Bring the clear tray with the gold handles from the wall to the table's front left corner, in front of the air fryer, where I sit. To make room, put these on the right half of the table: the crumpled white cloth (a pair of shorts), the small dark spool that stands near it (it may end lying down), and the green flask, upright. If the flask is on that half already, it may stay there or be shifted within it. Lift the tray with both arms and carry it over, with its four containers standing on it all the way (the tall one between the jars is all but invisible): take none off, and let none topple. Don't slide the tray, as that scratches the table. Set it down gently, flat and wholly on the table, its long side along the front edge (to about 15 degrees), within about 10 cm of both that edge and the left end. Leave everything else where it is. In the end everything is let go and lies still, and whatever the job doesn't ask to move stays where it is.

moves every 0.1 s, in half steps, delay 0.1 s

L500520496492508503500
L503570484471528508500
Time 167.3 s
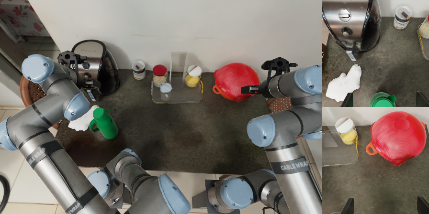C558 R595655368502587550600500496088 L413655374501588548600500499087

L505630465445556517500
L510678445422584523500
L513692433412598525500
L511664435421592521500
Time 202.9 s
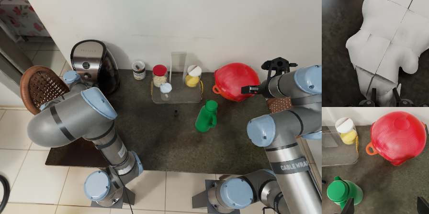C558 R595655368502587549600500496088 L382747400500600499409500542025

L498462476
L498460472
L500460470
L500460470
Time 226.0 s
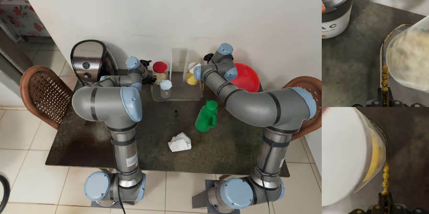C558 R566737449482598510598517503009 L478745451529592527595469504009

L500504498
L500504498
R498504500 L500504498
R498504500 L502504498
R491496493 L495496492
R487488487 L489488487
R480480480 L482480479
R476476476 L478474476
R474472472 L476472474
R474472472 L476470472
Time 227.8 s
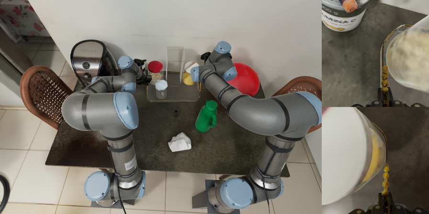C558 R558726440482598510598517503009 L470736443529592527595469504009

R469484468 L471482470
R467488467 L469484468
R465490465 L467488467500502500491
R465492465500502500491 L467488467
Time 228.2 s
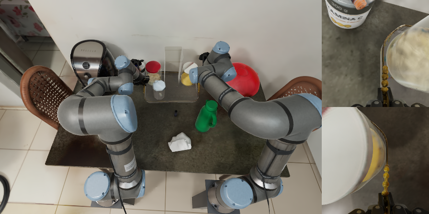C558 R555724437482598510598517503009 L466733440529592527595469504009

R465492465 L467490465
R465492465 L467490465
R465492467 L469492466
R465494467 L467494467
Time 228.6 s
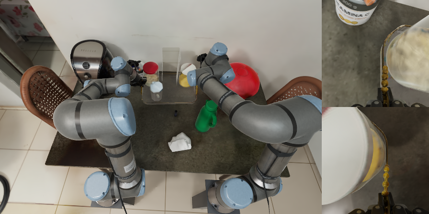C558 R551723433483598510598517503009 L463732436529592527595469503009

R463498467 L467498467
R463500467 L465500467
R463502465 L465502465
R463502465 L465502465
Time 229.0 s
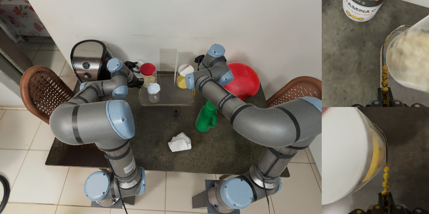C558 R547722429483598510598517502009 L459731433529592527595469503009

R461504465 L465502465
R463504467 L467502467
R463504467 L465502467498502500491
R463504467 L465502467
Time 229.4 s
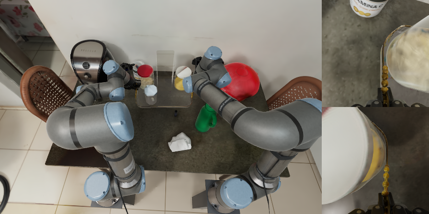C558 R543722425483598510598517502009 L454731429529592527595469503009

R461504467 L465502467
R461504467 L465504465
R461504467500502500491 L465504465
R461504465 L465504465
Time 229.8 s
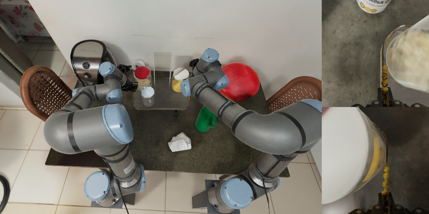C558 R538722421483598510598517502009 L450730425529592527595470502009

R463504467 L465504467
R463504467 L465504467
R461504467 L465504467
R461504467 L465504467
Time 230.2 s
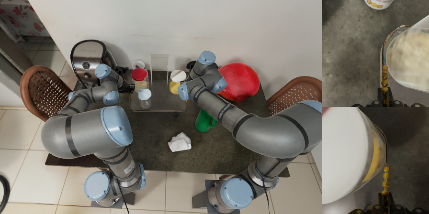C558 R534722417483598510599517502009 L446730422529592527595470502009

R461504467 L465504467
R461504467 L463504467
R461502467 L463504467500502498491
R461502469 L465504467
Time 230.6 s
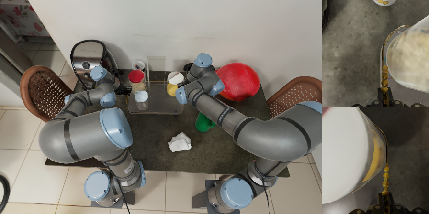C558 R529722413483598510599517501009 L441730418529592527595470502009

R461504469 L465504467
R461504469 L465504467
R461504469 L463504467
R461504469 L463504467
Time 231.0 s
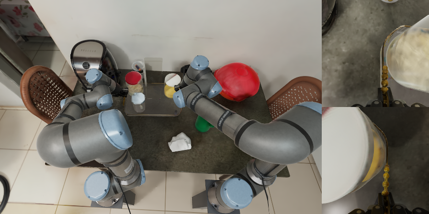C558 R525722409483598510599517501009 L436730414529592527595470501009

R461504469500502500491 L463502467
R459504469 L463502467
R461504469 L465504469
R461504469 L465504469
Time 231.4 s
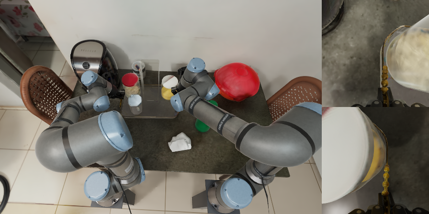C558 R520722405483598511599517501009 L432730411529592527595470501009

R461504469 L465504469
R461504469 L463504469
R459504469 L463504469498502498491
R459502469 L463504467
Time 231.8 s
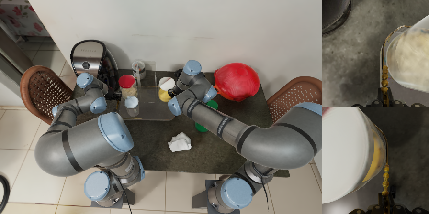C558 R516722402483598511599517501009 L428730408529592527595470501009

R459502469 L463504467
R461502471 L465504469
R461504471 L463504469
R461504471 L463504469
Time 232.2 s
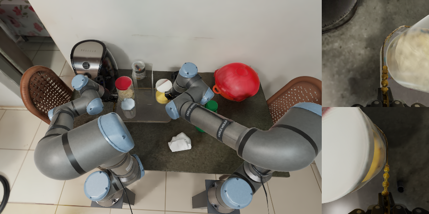C558 R511722398483598511599517500009 L423730404529592527595469500009

R459504471 L463504469
R459504471500502500491 L463504469
R459504471 L463504469
R459504471 L461504469
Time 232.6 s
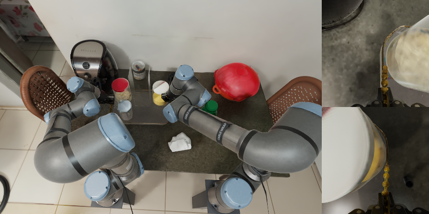C558 R507722395483598511599517500009 L419730401529592526595469500009

R461504471 L463504471
R461502471 L463504471
R459502471 L463504471
R459502471 L463504469498502500492
